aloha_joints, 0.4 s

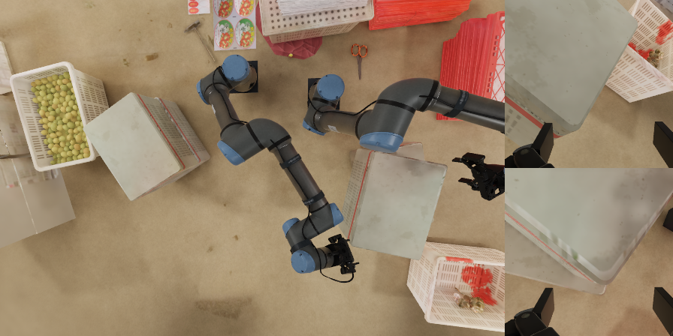R joints -201 -114 -55 -124 83 131, -233 -736 509, -7 40 -91, 75 62 22, 87. L joints -238 -138 -36 -58 123 -79, -647 -444 529, 2 -74 -67, -72 -47 51, 88. Camera -242 -56 1617, -15 8 -99, 21 -97 -11
[-4.158, -2.415, -0.629, -1.017, 2.144, -1.378, 1.00, -3.500, -1.988, -0.956, -2.172, 1.450, 2.286, 0.99]

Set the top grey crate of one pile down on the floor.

[-4.164, -2.425, -0.641, -1.043, 2.152, -1.407, 1.00, -3.497, -1.959, -1.026, -2.128, 1.450, 2.289, 1.00]
